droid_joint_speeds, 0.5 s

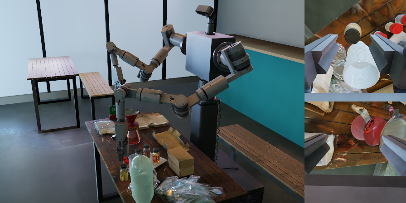R joints 156 -107 -37 -84 152 -133 -26, 454 -256 271, -8 41 -91, -16 89 42, 73. L joints 25 80 -48 -45 -49 93 -8, 605 309 142, -1 0 -100, -51 -86 0, 45. Camera 941 1675 960, -32 -88 -34, -94 34 0

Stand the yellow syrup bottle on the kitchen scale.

[0.00, 0.00, 0.00, 0.00, 0.00, 0.00, 0.00, 0.00, 0.03, 0.00, 0.01, 0.04, 0.01, -0.06, 0.02, 0.38]
